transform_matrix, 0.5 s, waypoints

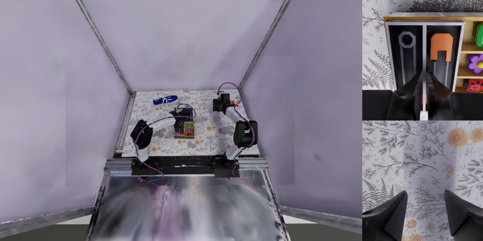R 442 -283 115, 70 4 -71, 5 -100 0, 50. L 280 42 72, 39 -1 -92, -4 -100 0, 4. Camera -169 10 958, 50 2 -86, 0 -100 -2
right matrix: 0.710 0.052 0.702 0.442 0.036 -0.999 0.037 -0.283 0.703 -0.001 -0.711 0.115; gripper: 0.050
left matrix: 0.921 -0.035 0.389 0.280 -0.033 -0.999 -0.012 0.042 0.389 -0.001 -0.921 0.072; gripper: 0.004

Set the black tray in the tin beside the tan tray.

right matrix: 0.711 0.052 0.701 0.442 0.036 -0.999 0.037 -0.283 0.702 -0.001 -0.712 0.115
left matrix: 0.921 -0.027 0.390 0.284 -0.025 -1.000 -0.009 0.044 0.390 -0.001 -0.921 0.058; gripper: 0.000
